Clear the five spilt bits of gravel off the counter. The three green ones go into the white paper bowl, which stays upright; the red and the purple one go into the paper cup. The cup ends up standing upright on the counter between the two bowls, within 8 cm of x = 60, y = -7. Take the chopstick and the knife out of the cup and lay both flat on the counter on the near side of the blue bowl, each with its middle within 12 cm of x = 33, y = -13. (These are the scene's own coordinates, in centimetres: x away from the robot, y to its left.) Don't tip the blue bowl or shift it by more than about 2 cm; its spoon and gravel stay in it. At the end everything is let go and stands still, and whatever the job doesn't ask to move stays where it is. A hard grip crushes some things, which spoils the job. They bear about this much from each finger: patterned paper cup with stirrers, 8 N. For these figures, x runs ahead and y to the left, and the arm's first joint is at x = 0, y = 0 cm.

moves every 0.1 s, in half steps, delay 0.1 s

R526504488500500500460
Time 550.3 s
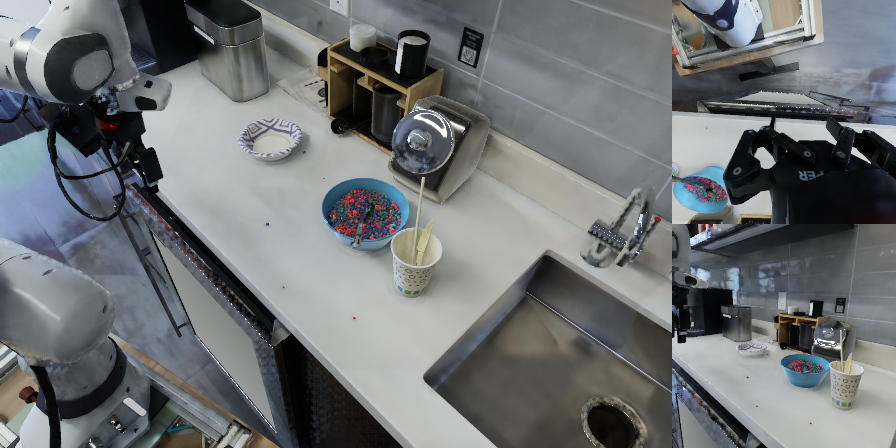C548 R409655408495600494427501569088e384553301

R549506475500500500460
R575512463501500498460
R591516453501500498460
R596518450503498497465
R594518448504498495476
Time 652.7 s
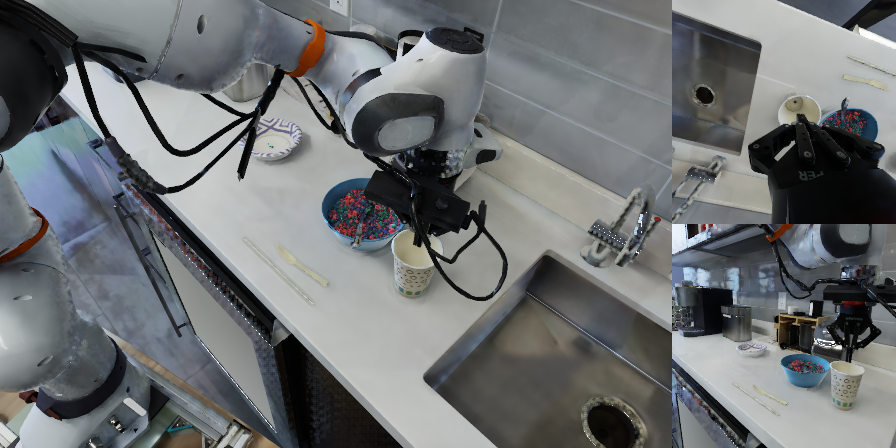C548 R536655376502600500413502550003e427550340

R497498503
hold
R498498496
R498500496
R498500496
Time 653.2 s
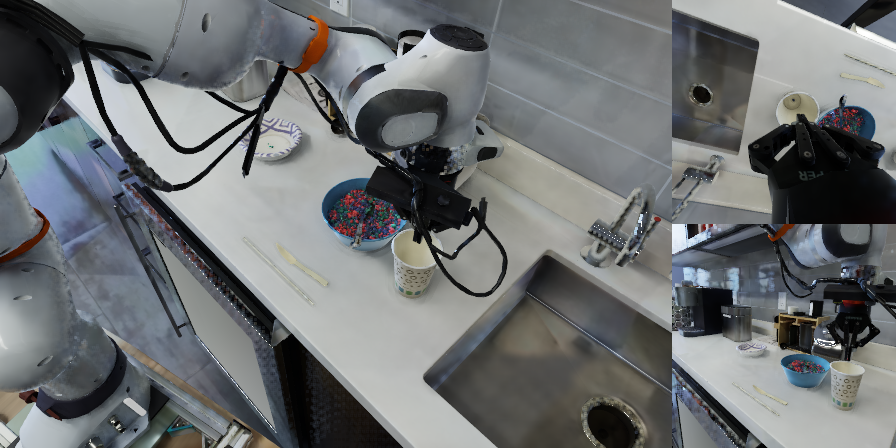C548 R536655376500600500414500550003e428551340

hold
hold
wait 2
R497524497
R498544496
R498548496
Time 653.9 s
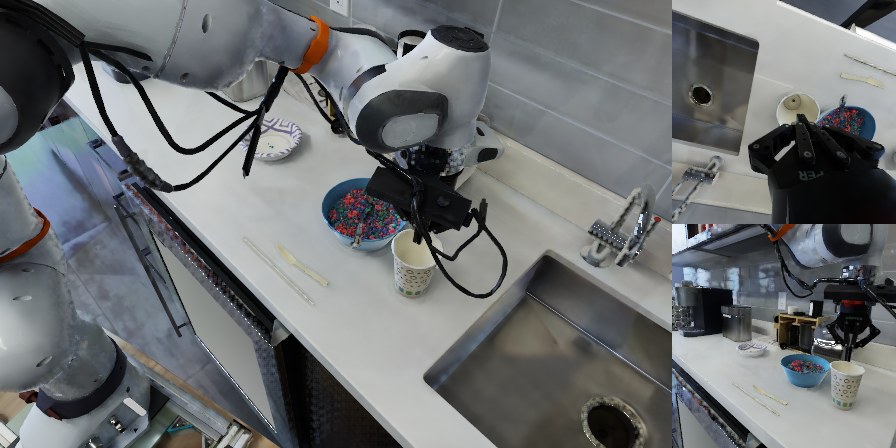C548 R535655376499600499414500550003e428551340

R501554498
R503552500
R504548501
R504542501
R504532501504498495497
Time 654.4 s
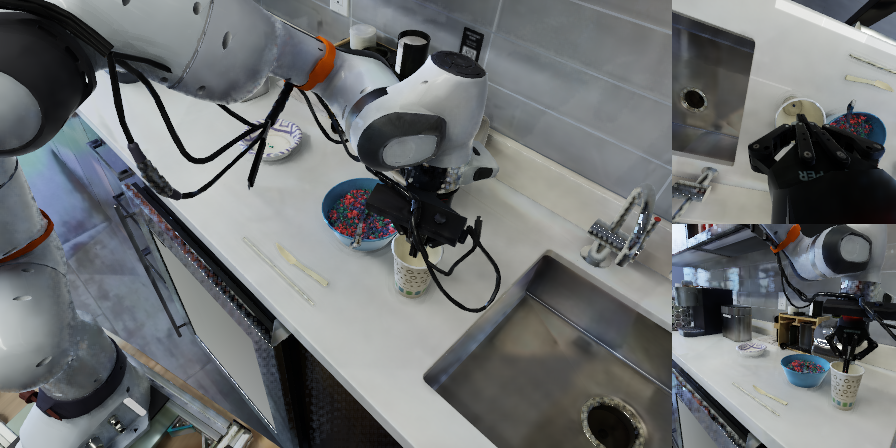C548 R535663375498600498414499551003e431552342

R503528503504498495497
R503526503504498495497
R504526501502496494497
R503526500502496494497
R503524500502496494497
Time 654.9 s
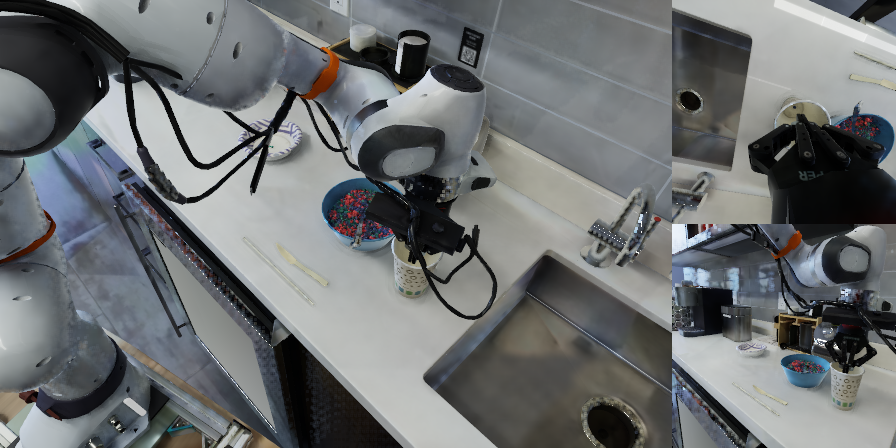C548 R535668376497600498414498551003e433553343

R503518500502496494497
R503512500502496494497
R503508500504496495497
R503506500504496495497
R501506498504496495497
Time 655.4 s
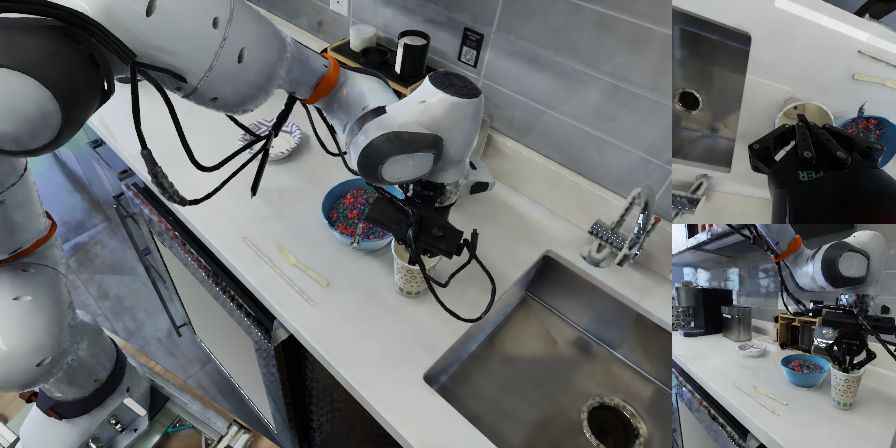C548 R535670376498600499414499551003e434553343

hold
hold
R497496500
R497494500
R497494500
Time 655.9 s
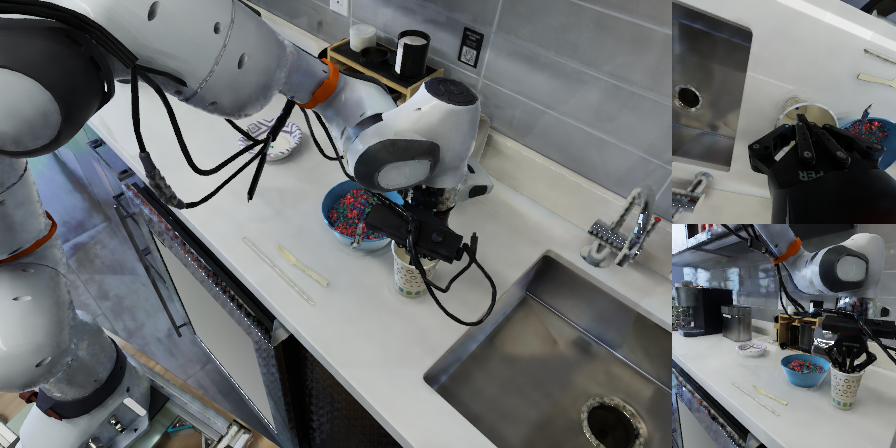C548 R536671375499600500413500550003e434553343

R497494500
R497496500
hold
hold
hold
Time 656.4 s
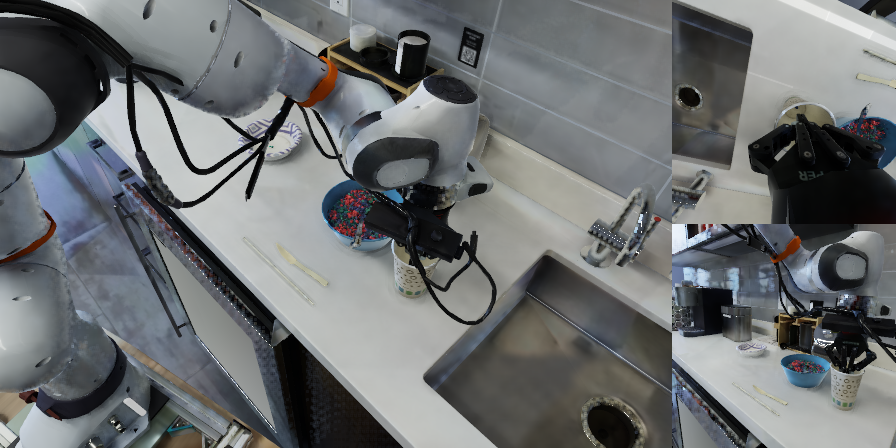C548 R536670376500600500413500550003e433553342

hold
R500500500499502502514
R500500500499502502507
R500498500499502502506
hold
R500474500
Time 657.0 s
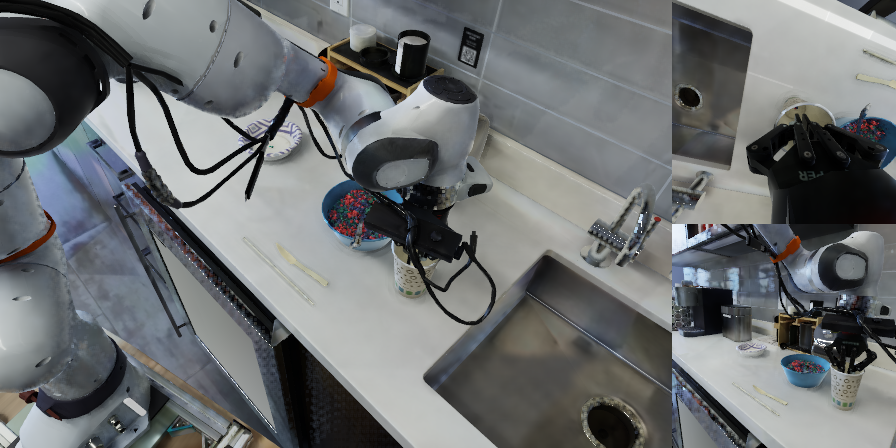C548 R535670375500600500413500550009e433553342

R500448500
R500424500
R500406500
R498414493509502495500
R495430488520502488500
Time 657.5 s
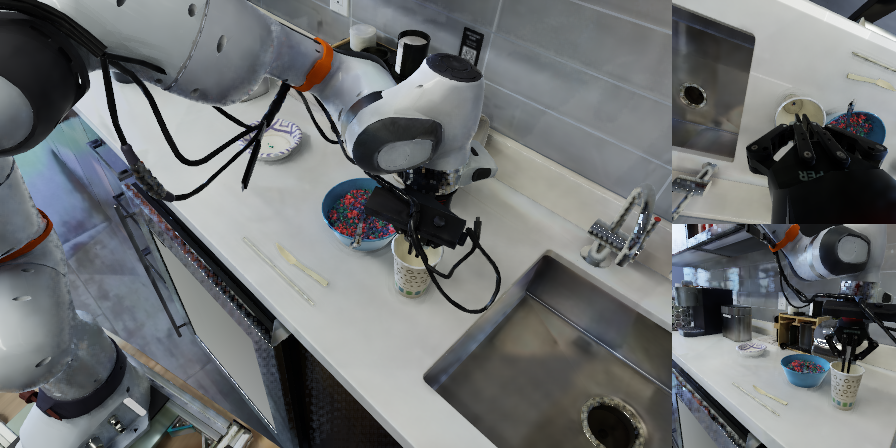C548 R535661376500600502413499549009e429551340

R489456478531502481500
R486476470538500476500
R482490465540500473500
R478496467541498472500
R477496468541498472500
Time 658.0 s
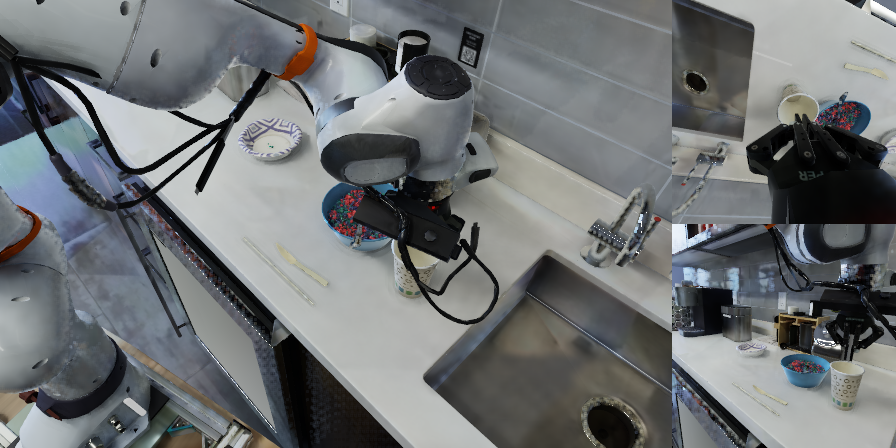C548 R535653374512596526414498551009e419548333

R477496468543498470500
R478496467541500469500
R479496469541500469500
R479496472538500469500
R481496476538500469500
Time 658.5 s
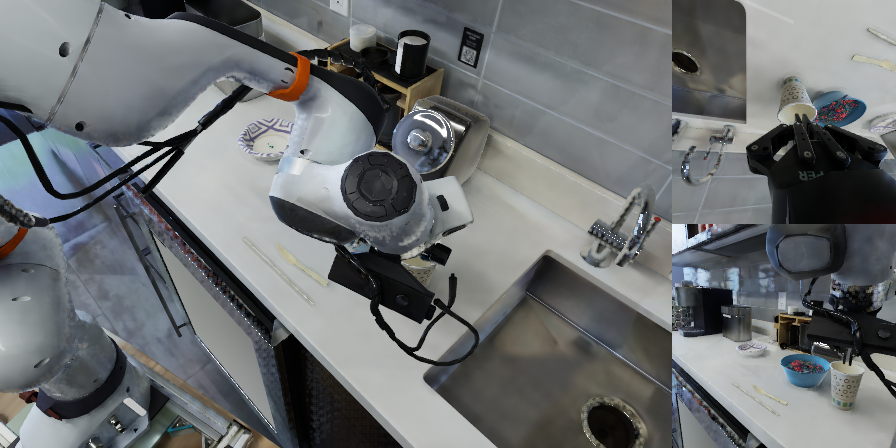C548 R532653368527581552414497551009e411546327

R482496475537500471500
R485496474533500473500
R487494481526498478500
R487492487518496484500
R489492491510496490500
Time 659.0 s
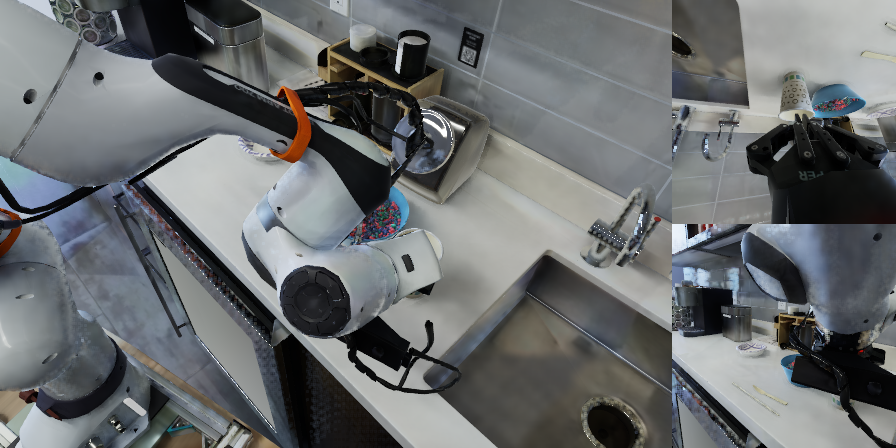C548 R529654363539564566414499552009e408546323

R489492491506496492500
R490492490505496494500
R490492490504498495500
R494492492504498495500
R495492496
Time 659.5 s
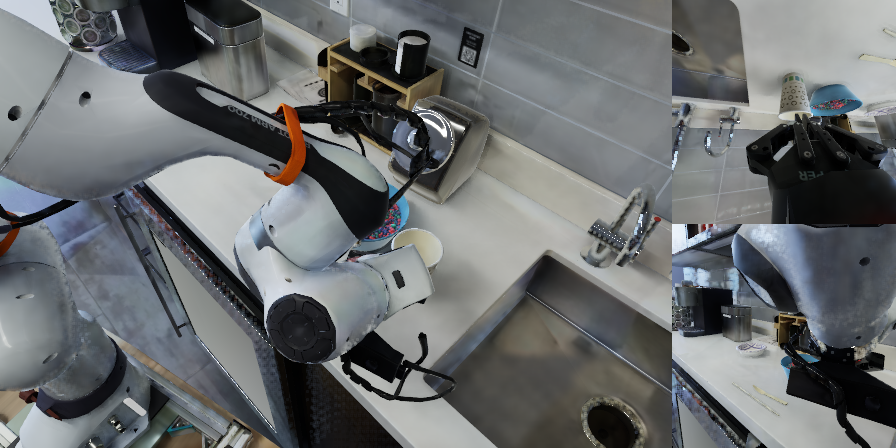C548 R527654362540562568414499551009e407546321

R497492497
R500492497
R500492497
R501492498
R501492498
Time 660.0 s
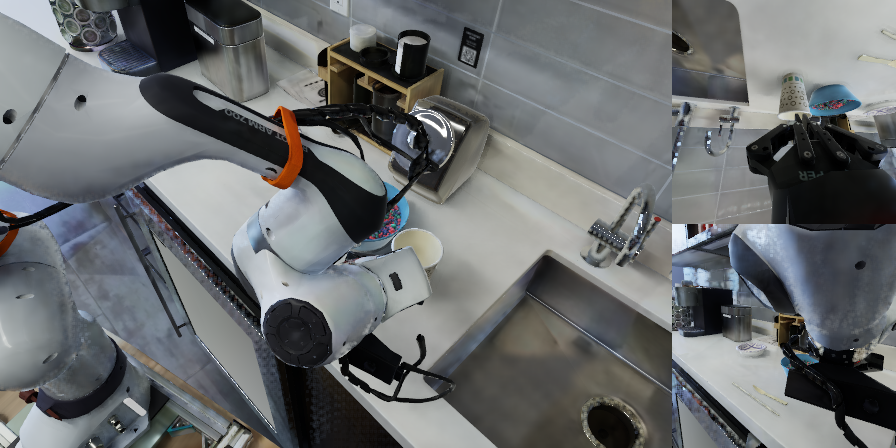C548 R527654361540561568414499551009e406546321

R500494500
R500496503
hold
hold
hold
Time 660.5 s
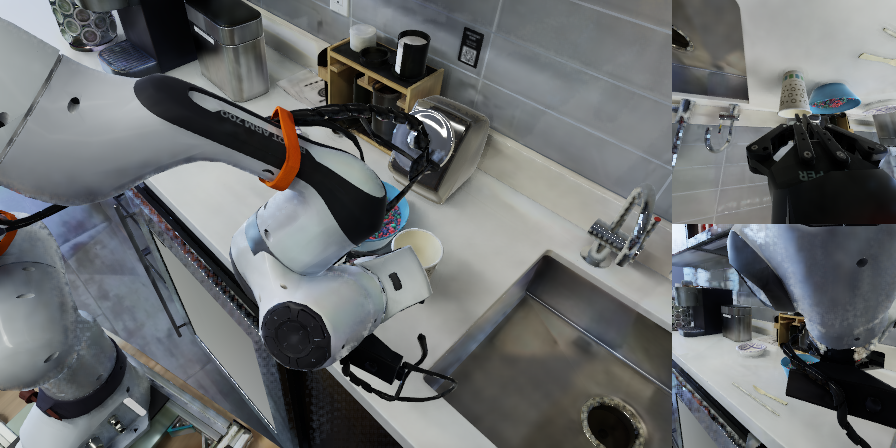C548 R527653361540560569414500550009e406546320

hold
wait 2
R503506500500500500540
R504510501499500502540
R506518505499500502540
R508524509499500502540
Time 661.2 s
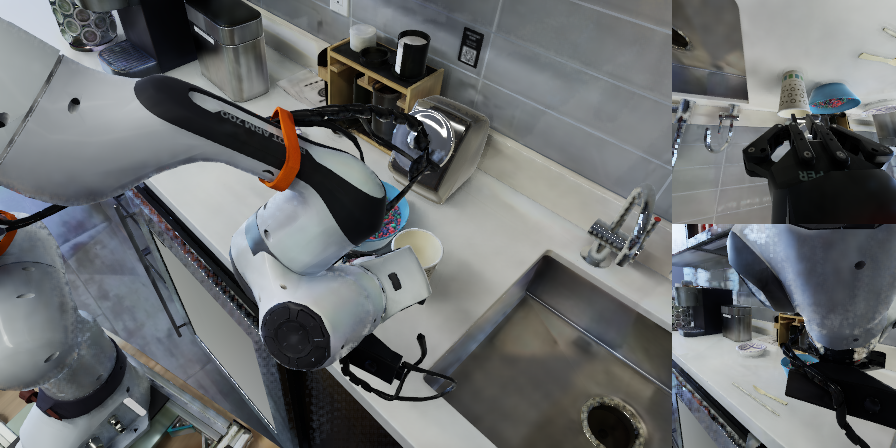C548 R527653362540560569414500550032e406546320

R513534516497500500540
R516542518497500500540
R522548523496500502537
R528550526496500502527
R536552532494500501518
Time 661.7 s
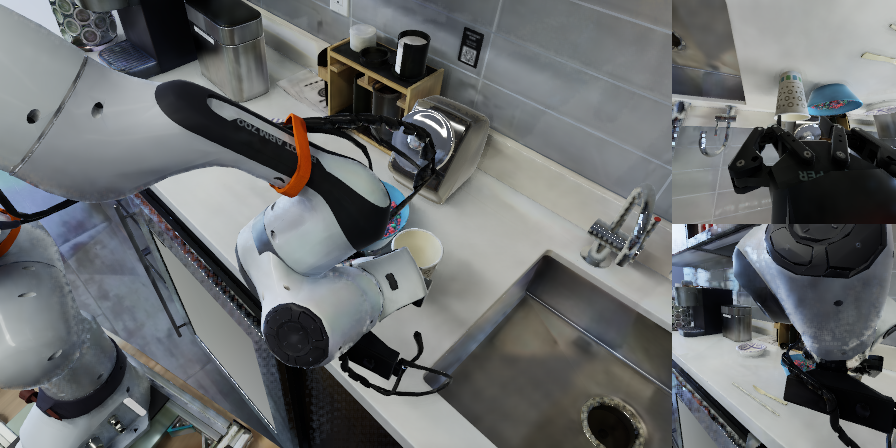C548 R527657365540559570414499550075e410547323

R542554537494500501508
R545554537
R543550536
R541546532
R537538528
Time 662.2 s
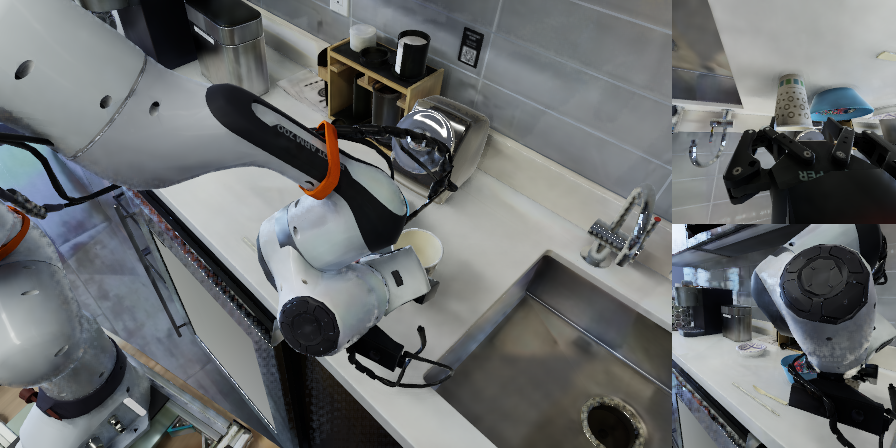C548 R531665372541559569414499551088e418548329

R535532524
R530528520
R529526519
R526526519
R526526519
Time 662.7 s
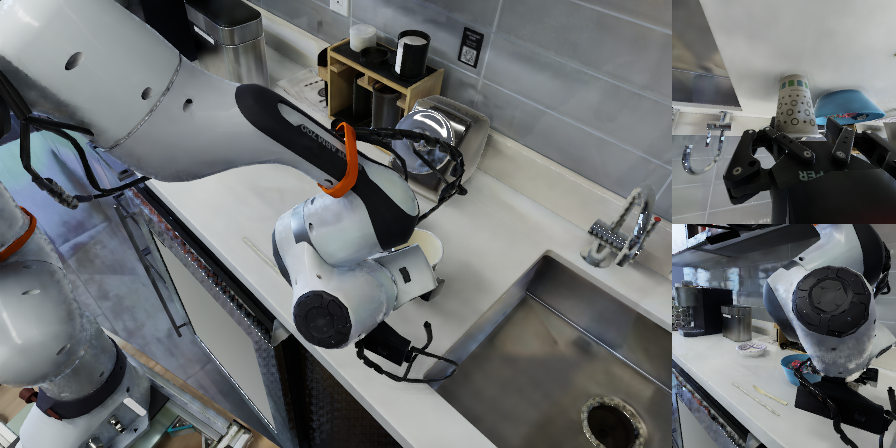C548 R533668375541560569414500551088e423549333

R524524518
R521522515
R520518511
R516516508
R515514507
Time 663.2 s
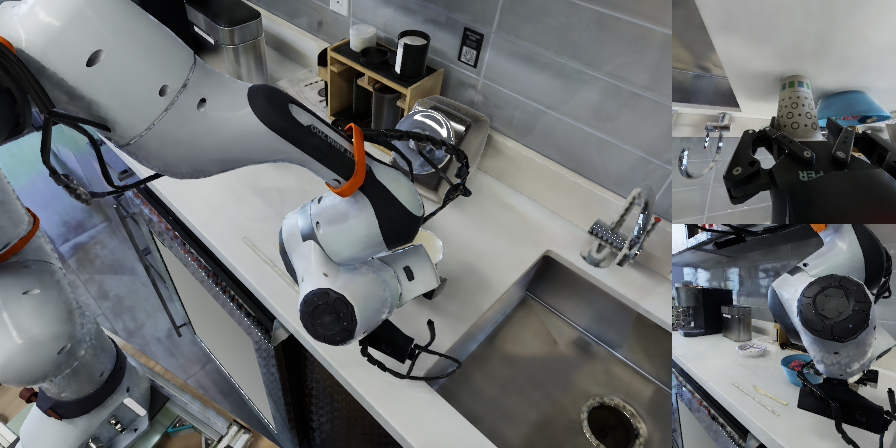C548 R535669376541560569414500551088e425549335

R515514507
R514514509
R512512507
R510510503
R506506499
